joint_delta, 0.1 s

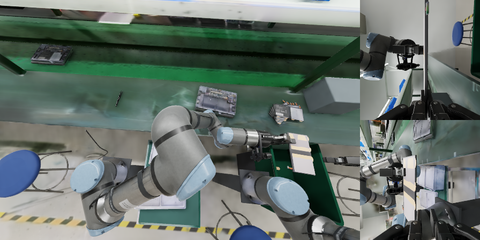R joints -147 -99 -110 -123 122 -76, 145 -592 208, 4 91 -40, 0 -40 -92, 17. L joints -147 -146 -86 51 57 90, 212 -458 203, 0 -100 -1, 0 1 -100, 6. Camera 59 36 752, 35 2 -93, 9 -100 1

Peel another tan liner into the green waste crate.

R518529469496518502499 L500500500500500500494
